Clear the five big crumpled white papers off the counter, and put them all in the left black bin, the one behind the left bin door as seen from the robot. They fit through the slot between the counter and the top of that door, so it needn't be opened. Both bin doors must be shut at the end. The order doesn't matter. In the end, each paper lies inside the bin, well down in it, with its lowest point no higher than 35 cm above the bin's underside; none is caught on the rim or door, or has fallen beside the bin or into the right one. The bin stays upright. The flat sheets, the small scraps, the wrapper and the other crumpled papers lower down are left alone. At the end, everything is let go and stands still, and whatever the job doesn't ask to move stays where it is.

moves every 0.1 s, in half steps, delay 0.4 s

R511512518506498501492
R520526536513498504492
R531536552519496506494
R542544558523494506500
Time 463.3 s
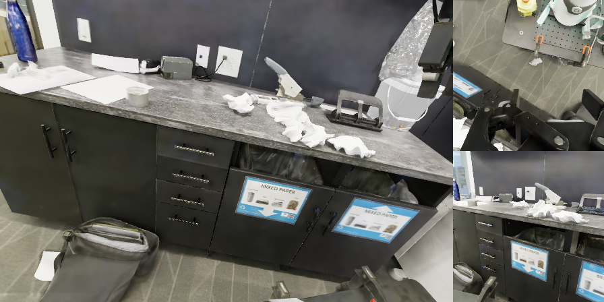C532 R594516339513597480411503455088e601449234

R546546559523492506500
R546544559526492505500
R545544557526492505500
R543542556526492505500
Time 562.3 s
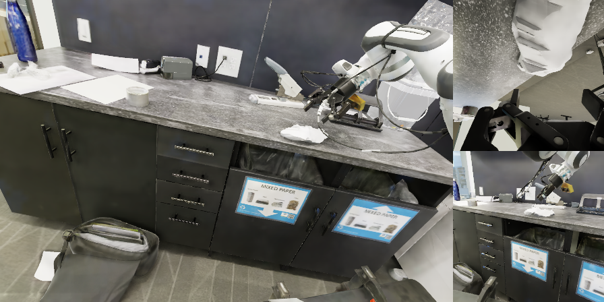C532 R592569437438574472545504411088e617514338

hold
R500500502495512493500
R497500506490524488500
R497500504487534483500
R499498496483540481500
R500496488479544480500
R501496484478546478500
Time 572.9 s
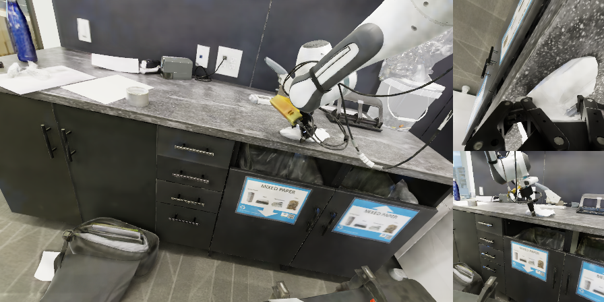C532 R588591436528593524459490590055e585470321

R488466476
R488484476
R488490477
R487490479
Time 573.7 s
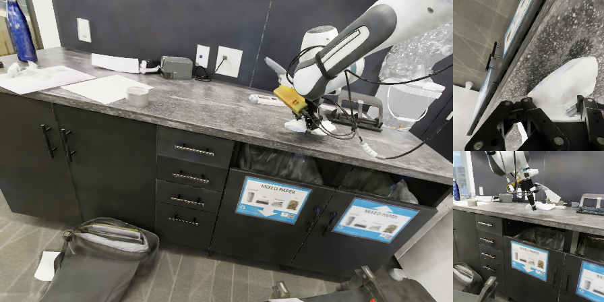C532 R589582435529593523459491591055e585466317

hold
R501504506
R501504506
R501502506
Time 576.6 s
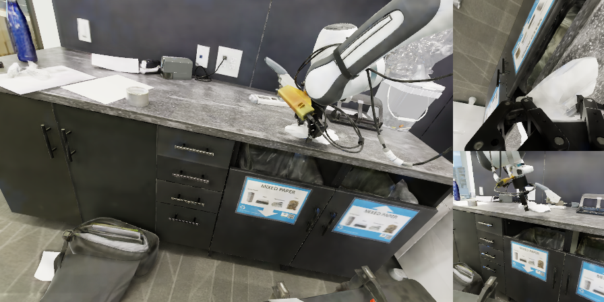C532 R583580416519595525464483592054e588456303

R488544419505506519490
R487556435505504519490
R489564447505500517490
R489570461506498513490
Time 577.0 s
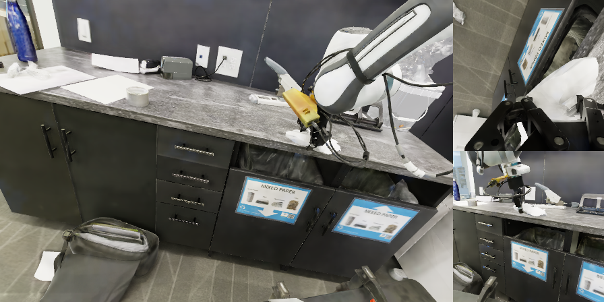C532 R581582406512596526468479593054e589452297

R489576474508496512490
R487580483509496508490
R488580490509494506490
R489580502512492500490
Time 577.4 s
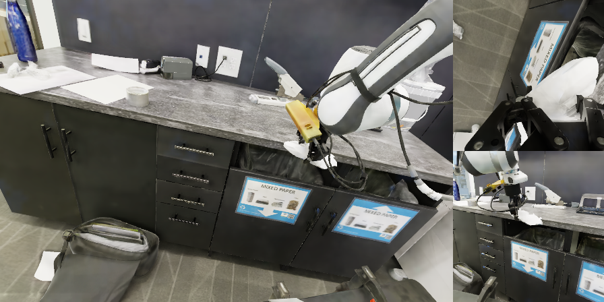C532 R579590399503596529472474592054e590453298

R488578510513488496490
R486574522516486491490
R484570534517484487490
R485562548520482481490
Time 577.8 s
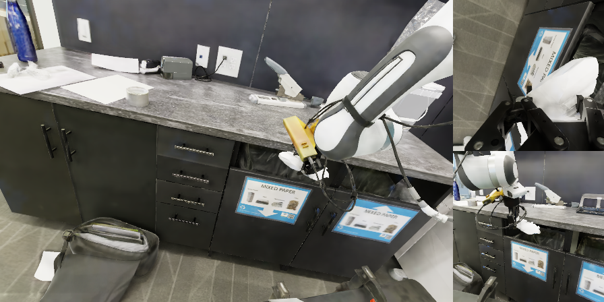C532 R578602398498594534471467590054e588458306

R485558558521482475490
R488552567523482472490
R487548573526482468490
R486542577531480465490
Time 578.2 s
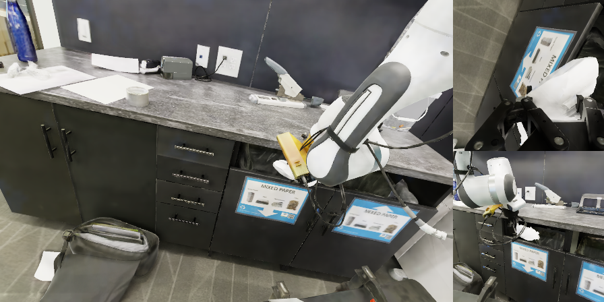C532 R576611400499591541464462585054e581465314

R488540579533480461490
R487536581536480460490
R487534583538478460490
R488526587542476461490
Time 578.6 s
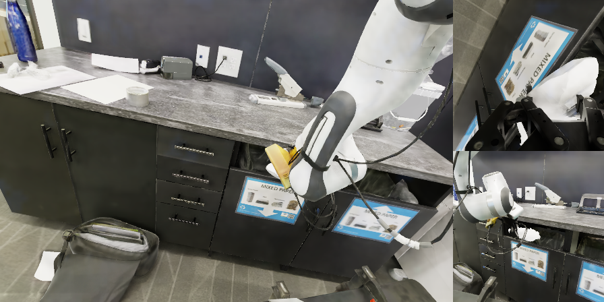C532 R574619410507585552451457576054e562480320

R490520592543476463490
R493510594542478469490
R491504598539478475490
R491498598534480480490
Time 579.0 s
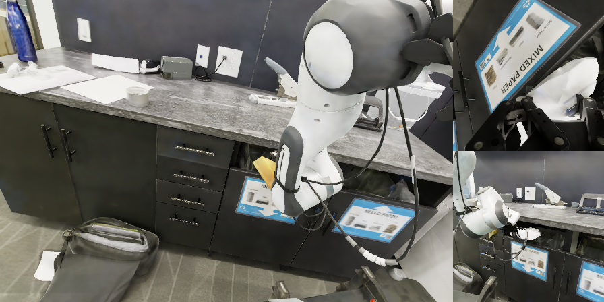C532 R573625418515575564439456566054e546496320

R491494594529482483490
R488490577523484488490
R486490567518486491490
R486488556513488494490
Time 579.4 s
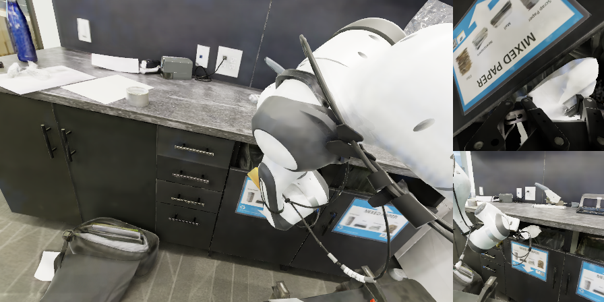C532 R573629430519559579426455551054e535520318

R491486551511492496490
R491484547509492497490
R493484537506494499490
R492484535506494499490
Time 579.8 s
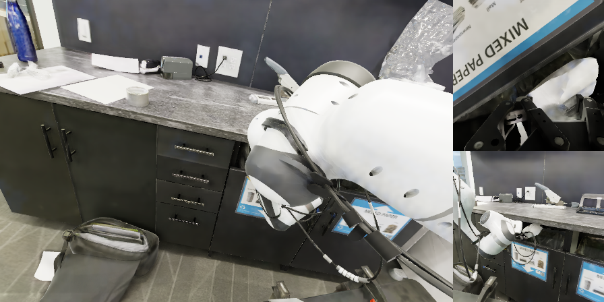C532 R574630438517552584422455544054e536531319

R492484533506494499490
R490484533507494497490
R492484533507494497490
R491484529504496499490
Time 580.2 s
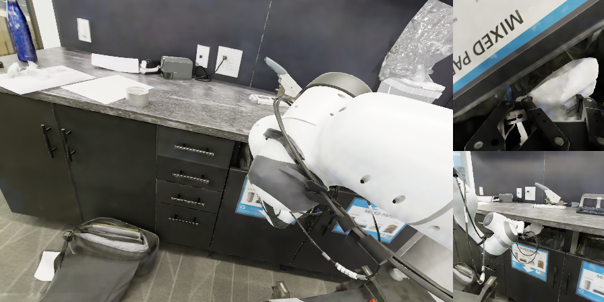C532 R574630443516549585421455541054e538534320

R492484523504496499535
R493484519504496499535
R491484515502498498535
R492484513502498498527
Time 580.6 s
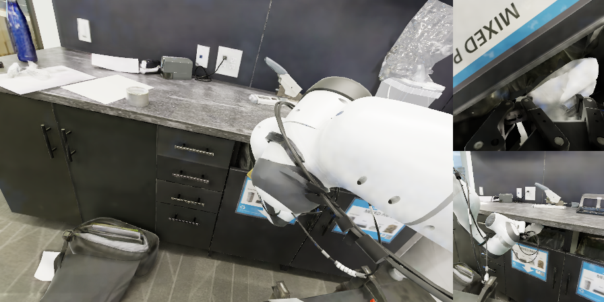C532 R574630445515548586420455539054e539536322

R492484513502498498519
R494486511502498498510
R495490505
R498496502
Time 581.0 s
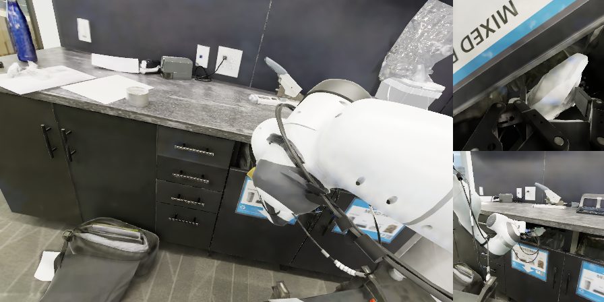C532 R574630446514548587420455538073e540537322

hold
hold
hold
hold
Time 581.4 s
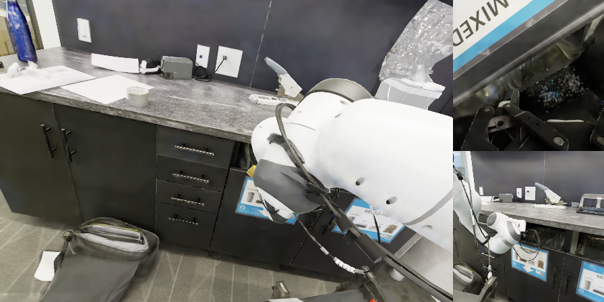C532 R573628448514547587419455537088e540536322

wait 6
R503504474489500506500
R505506452478500510500
R501508429467500516500
R494502418461500524500
R487494412461500527500
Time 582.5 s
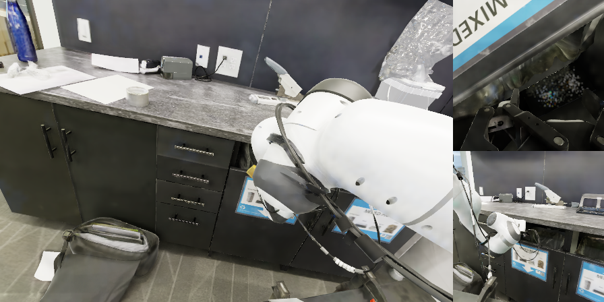C532 R573628448514547587419455537088e540535322

R482490409458500531500
R484492410456500533500
R486492410455500535500
R491490417457500535500
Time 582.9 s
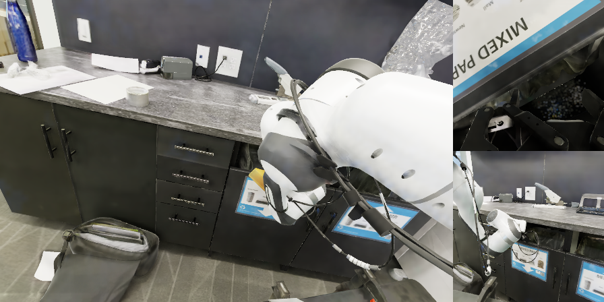C532 R573632440510560579420457542088e544524326

R495482426459500533500
R498478435464500532500
R499474439468498533500
R498470445472498532500
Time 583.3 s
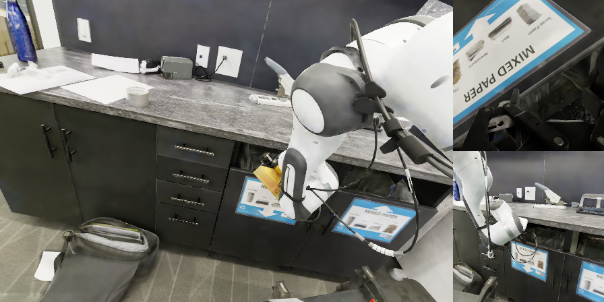C532 R571634430501574567424457549088e555509331

R497468449476496530500
R498466455481496527500
R499466459484496523500
R500474464486498522500
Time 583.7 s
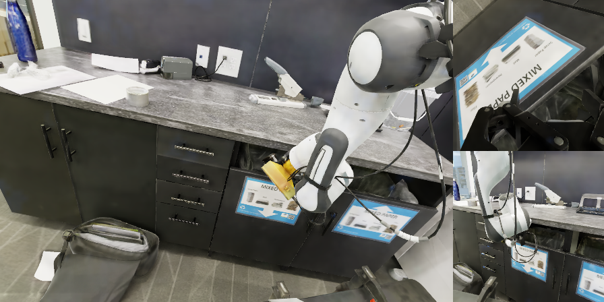C532 R570634421486585551430455555088e578496335

R504480466488500522500
R505488472490502523500
R506496479492504521500
R505492485493500515500
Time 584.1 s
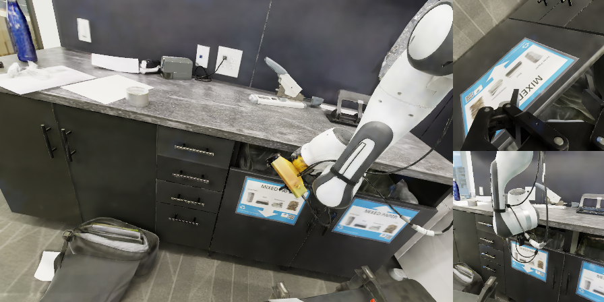C532 R570631416475586544433452556088e598491335

R502486488494494509500e636530455
R502472486498482498500
R507462481501470486500
R505466472506470481500
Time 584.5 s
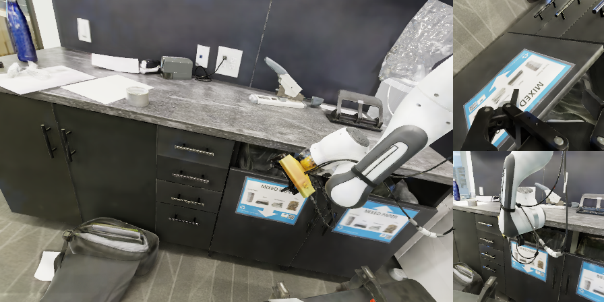C532 R570630411467586539436449557088e617492331

R503470472510474477500
R501474474512482480500
R502470480513488482500e391434517
R504468491513496486500e430450508
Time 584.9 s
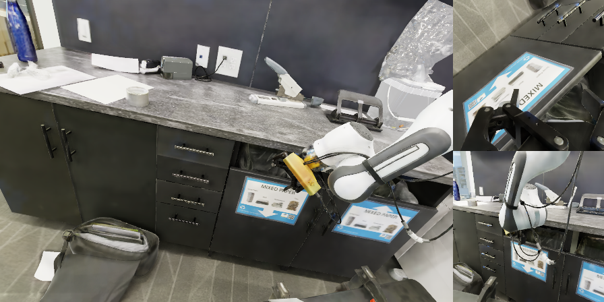C532 R571626410466587534428452550088e630493326

R506468501512500488500
R513474508514504492500e538498478
R522486512513508494500
R522492512515512497500
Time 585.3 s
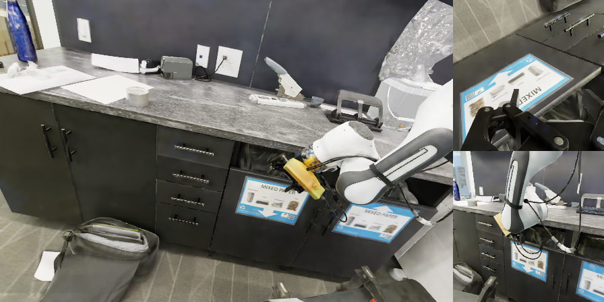C532 R570626406469588535420456540088e627489326

R514498511517512497500
R503500505521514498500
R496498499525514496500
R492494497529518495500
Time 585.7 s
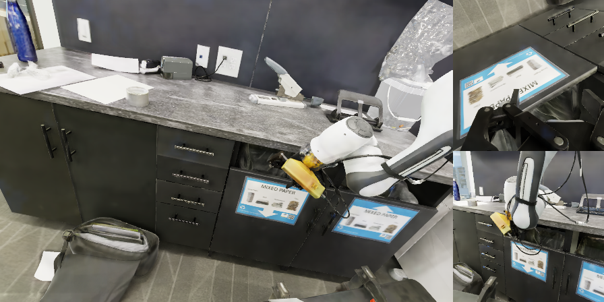C532 R570622406474588541416459536088e627487325

R492492497533520496500
R492492497536524494500
R492492497538526495500e561556474
R492490497538526495500e559566478
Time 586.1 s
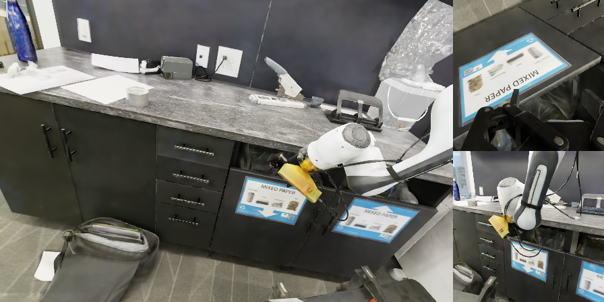C532 R571622408481583552415460535088e636491321

R491488496539526497500
R493492495528520503500
R495492493517512507500e528540489
R498490498509506508500e523522488
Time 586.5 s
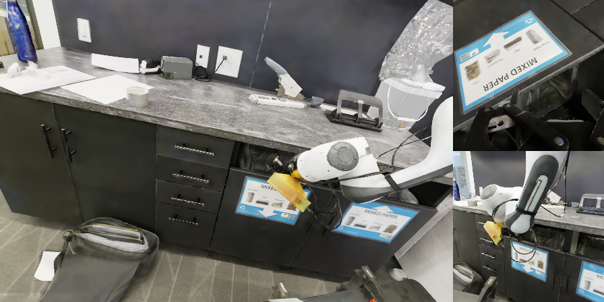C532 R570622410493573568416460535088e642496319

R504486501505504507500
R506488499505502507500
R505490497503502505500
R501494496
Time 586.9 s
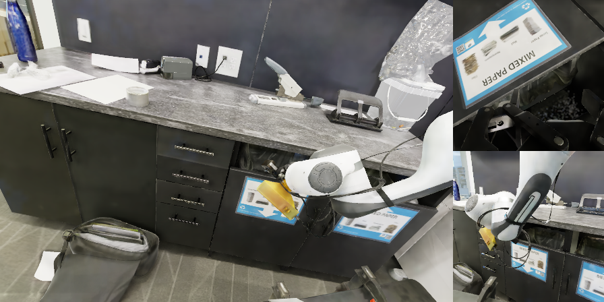C532 R568622409501564577418457537088e647504319

R499496496
hold
hold
hold
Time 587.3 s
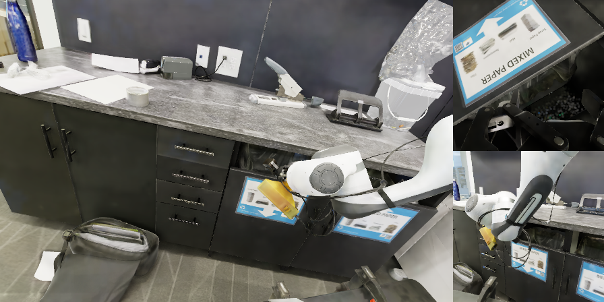C532 R569621409501563578418456537088e648505318

hold
hold
hold
hold
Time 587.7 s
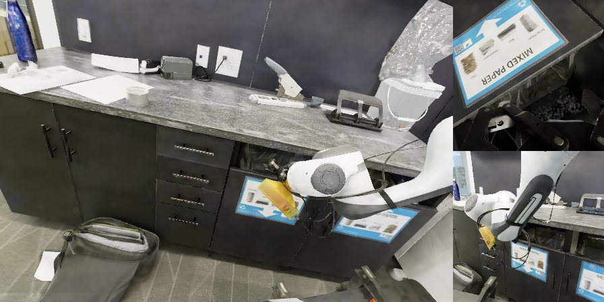C532 R569621409501563578419455537088e649505317

hold
hold
hold
hold
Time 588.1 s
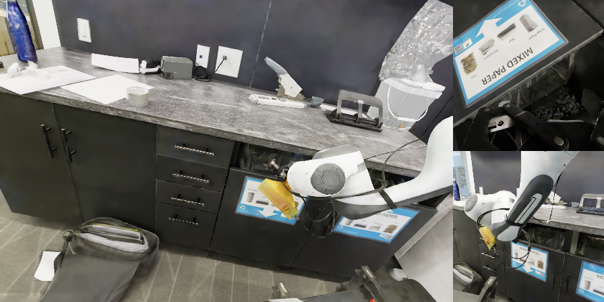C532 R569620409501563578419455538088e649505317

hold
hold
hold
hold
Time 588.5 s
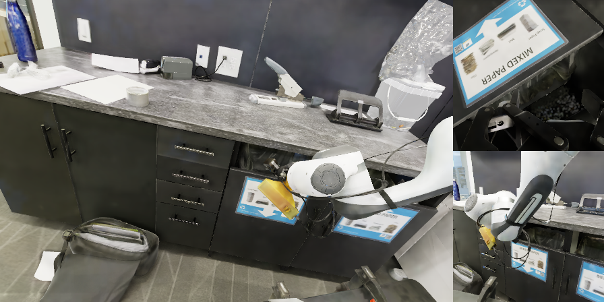C532 R569620409501563578419455538088e649505317

done
